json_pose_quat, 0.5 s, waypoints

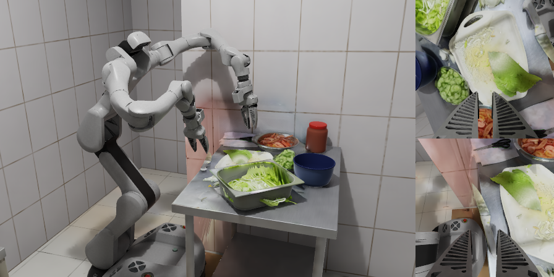R 319 45 98, 4 46 -89, 100 -8 0, 55. L 532 221 192, 21 -1 -98, -93 31 -21, 28. Camera 972 -1673 828, -32 88 -34, 94 34 0
{"right": {"position": [0.319, 0.045, 0.098], "rotation": [0.161, -0.714, -0.658, -0.178], "gripper": 0.055}, "left": {"position": [0.532, 0.221, 0.192], "rotation": [0.084, -0.584, 0.804, -0.068], "gripper": 0.028}}

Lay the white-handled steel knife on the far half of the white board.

{"right": {"position": [0.327, 0.066, 0.085], "rotation": [0.150, -0.663, -0.719, -0.146]}, "left": {"position": [0.527, 0.244, 0.198], "rotation": [0.083, -0.595, 0.797, -0.068], "gripper": 0.030}}
